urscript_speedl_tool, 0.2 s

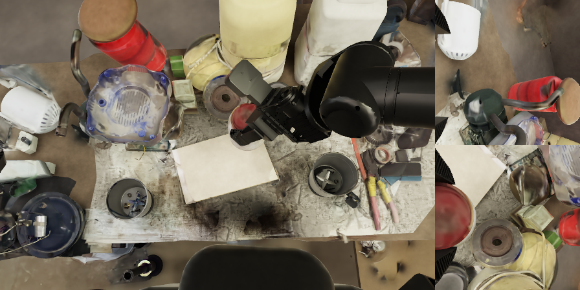R 14 682 269, -40 87 30, 59 -1 81, 75. L -551 645 216, 37 58 73, 89 0 -45, 94. Camera 868, -7 95 29, 100 7 0

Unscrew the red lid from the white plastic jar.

speedl(in_tool([-0.023, -0.036, 0.041, 0.05, 0.01, -0.08]), a=5) # right
rq_move(165) # right
speedl(in_tool([0.000, 0.000, 0.000, 0.00, 0.00, 0.00]), a=5) # left
rq_move(0) # left
